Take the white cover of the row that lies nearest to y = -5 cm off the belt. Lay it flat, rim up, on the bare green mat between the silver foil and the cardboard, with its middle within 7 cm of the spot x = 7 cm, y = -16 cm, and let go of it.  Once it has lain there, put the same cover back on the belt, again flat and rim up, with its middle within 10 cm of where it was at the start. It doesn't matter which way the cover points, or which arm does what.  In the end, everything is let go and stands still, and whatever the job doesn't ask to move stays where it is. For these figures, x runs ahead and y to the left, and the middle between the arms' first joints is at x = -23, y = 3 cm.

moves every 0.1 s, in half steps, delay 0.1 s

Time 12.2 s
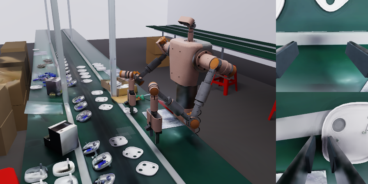C520 R487707703499600500480500598019e504667776 L525694580503600500465501594078e583673594

R500504500
R500506500e490494505
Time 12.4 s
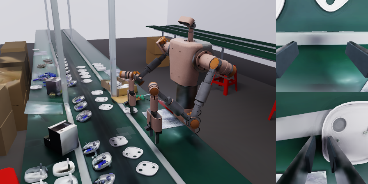C520 R487708703499600500480500598019e504667777 L525694580503600500465501594078e583673594

Re490494505
hold
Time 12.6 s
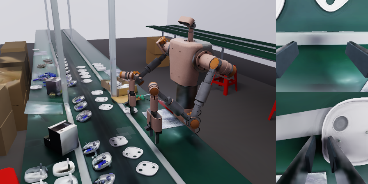C520 R488709703499600500480500598019e503667777 L525694580503600500465501594078e583673594

hold
hold
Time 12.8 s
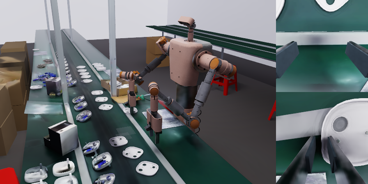C520 R487709703499600500480500598019e503667777 L525694580503600500465501594078e583673594

R498500500500500500481
R498500500500500500481
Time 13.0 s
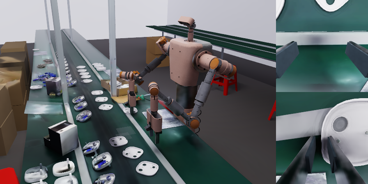C520 R487709703499600500480500598011e503667777 L525694580503600500465501594078e583673594

hold
hold
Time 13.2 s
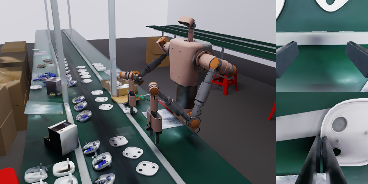C520 R487709703499600500480500598002e503666777 L525694580503600500465501594078e583673594

hold
R500488500
R500476500
R500482500
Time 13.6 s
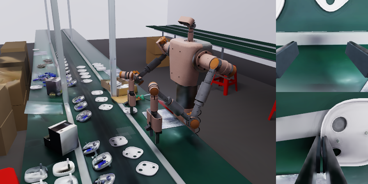C520 R487708703499600500480500598002e502666777 L525694580503600500465501594078e583673594

R500482500
R500476500
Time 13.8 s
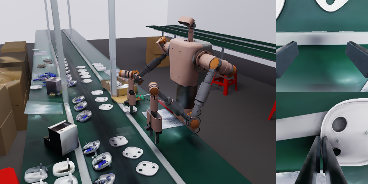C520 R487706703499600500481499598002e502665777 L525694580503600500465501594078e583673594

R500476498
R500486498
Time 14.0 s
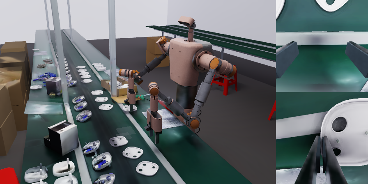C520 R487704703499600500481499598002e501665776 L525694580503600500465501594078e583673594

hold
hold
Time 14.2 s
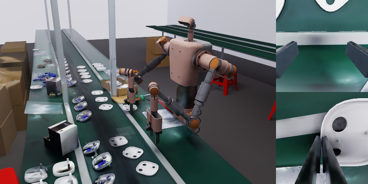C520 R487703703499600500481500598002e501664776 L525694580503600500465501594078e583673594

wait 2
R513506509500498500498e511510505
R547518525502490500498e534534517
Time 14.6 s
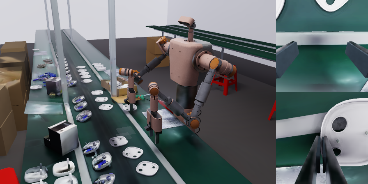C520 R487702703499600500481500598002e501665776 L525694580503600500465501594078e583673594

R581528546502480498498e561556530
R601528560500478498498e578568540
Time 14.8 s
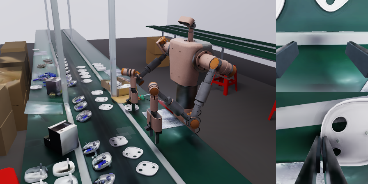C520 R493704706499600501475499597002e505668778 L525694580503600500465501594078e583673594

R594522559498482500498e579560542
R565514542498490500498e555540529
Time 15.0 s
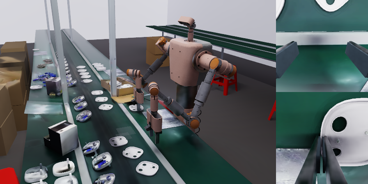C520 R503707712499600500468499595002e513675782 L525694580503600500465501594078e583673594

R528506517e525516512
R506502503
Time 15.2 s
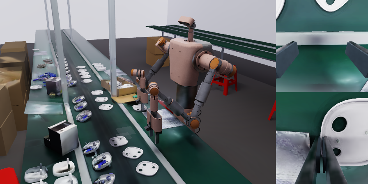C520 R509708716500600500465500594002e518678784 L525694580503600500465501594078e583673594

hold
hold
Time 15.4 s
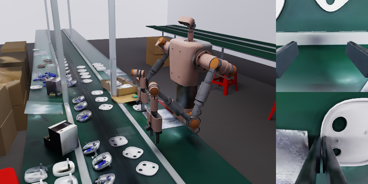C520 R509708716500600500465500594002e518679784 L525694580503600500465501594078e583673594

hold
R500506500
R500512500
R500508500
